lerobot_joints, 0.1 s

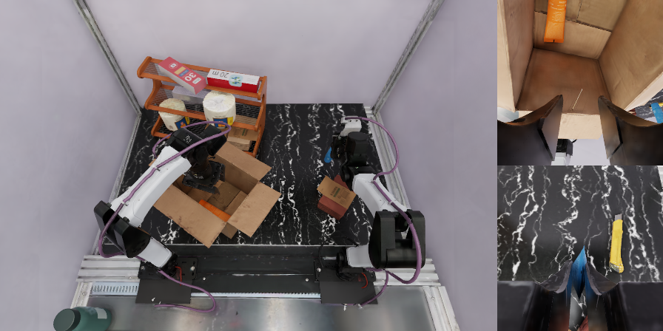R joints 1 81 47 10 0 0, 422 -300 165, 92 1 -40, 1 -100 1, 11. L joints -36 89 94 -91 -4 -108, 218 124 221, 11 1 -99, 95 -30 10, 44. Camera -159 2 975, 51 3 -86, 1 -100 -2
{"right_j1.pos": 0.5, "right_j2.pos": 80.6, "right_j3.pos": 46.8, "right_j4.pos": 9.7, "right_j5.pos": 0.0, "right_j6.pos": -0.2, "right_grip.pos": 13, "left_j1.pos": -35.8, "left_j2.pos": 88.8, "left_j3.pos": 94.0, "left_j4.pos": -90.7, "left_j5.pos": -3.8, "left_j6.pos": -108.2, "left_grip.pos": 49}

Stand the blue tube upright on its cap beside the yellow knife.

{"right_j1.pos": 0.2, "right_j2.pos": 82.2, "right_j3.pos": 43.2, "right_j4.pos": 13.4, "right_j5.pos": -0.4, "right_j6.pos": 0.0, "right_grip.pos": 0, "left_j1.pos": -35.8, "left_j2.pos": 88.8, "left_j3.pos": 94.0, "left_j4.pos": -90.7, "left_j5.pos": -3.8, "left_j6.pos": -108.2, "left_grip.pos": 50}
